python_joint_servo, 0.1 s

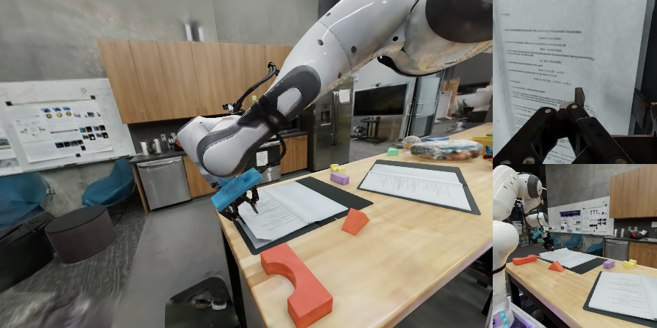R joints 19 32 14 -93 -27 105 55, 561 250 41, -7 -40 -91, 17 90 -40, 45. Camera 152 499 369, 81 -51 -30, -56 -82 -10
arm.servo_j([0.339, 0.554, 0.240, -1.626, -0.473, 1.841, 0.954])
arm.gripper.move(0.045)

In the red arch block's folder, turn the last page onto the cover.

arm.servo_j([0.339, 0.555, 0.239, -1.617, -0.470, 1.833, 0.955])
arm.gripper.move(0.005)
